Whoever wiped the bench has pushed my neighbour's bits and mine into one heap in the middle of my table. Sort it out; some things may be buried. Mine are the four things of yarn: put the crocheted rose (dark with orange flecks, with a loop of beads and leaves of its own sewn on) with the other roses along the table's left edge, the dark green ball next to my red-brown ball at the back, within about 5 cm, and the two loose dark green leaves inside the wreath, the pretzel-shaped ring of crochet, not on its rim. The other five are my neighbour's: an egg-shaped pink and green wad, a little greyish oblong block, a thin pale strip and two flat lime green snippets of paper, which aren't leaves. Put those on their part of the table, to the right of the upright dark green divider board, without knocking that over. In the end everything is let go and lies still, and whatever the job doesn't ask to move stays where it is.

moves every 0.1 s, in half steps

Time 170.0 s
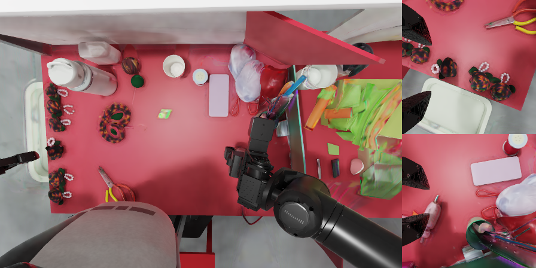C596 R521676220501600510598501482041e581562177 L354675211505600497406504467078e318548166

R434518529498508502500
R430516529498508502500
R432518529496508503500
R432518529496506503500
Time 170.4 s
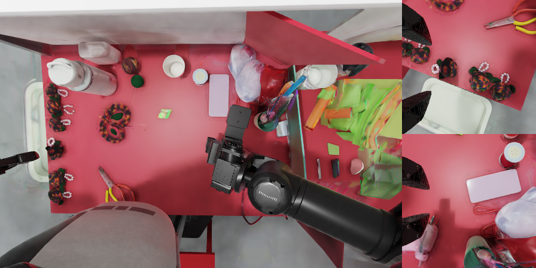C596 R507680225500600508597501476041e579579187 L354675211505600497406504467078e318548166

R434518529498508500500
R434516529498508502500
R432518527496506503500e457580532
R434520527496508501500e451578534
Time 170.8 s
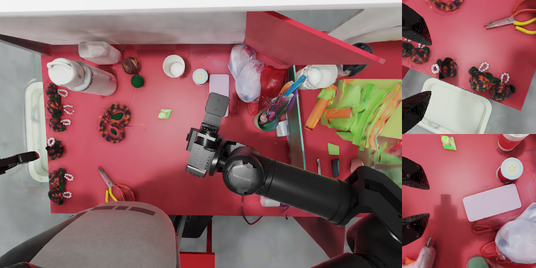C596 R493684232501600505595501470041e570597197 L354675211505600497406504467078e318548166

R432520527498508502500
R436520526498508500500
R436520526496508501500
R434518527496508501500
